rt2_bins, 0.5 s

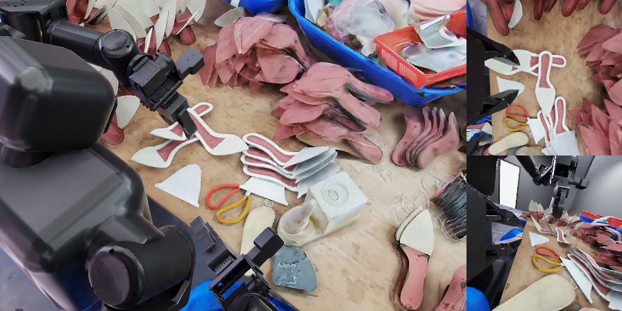R 199 -127 93, 34 87 -36, 23 -44 -87, 31. L 358 85 128, 17 -4 -98, -2 -100 4, 62. Camera -70 -452 1038, 41 35 -84, 64 -77 0

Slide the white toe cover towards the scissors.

0 100 165 84 158 158 148 173 112 93 74 135 153 168 90
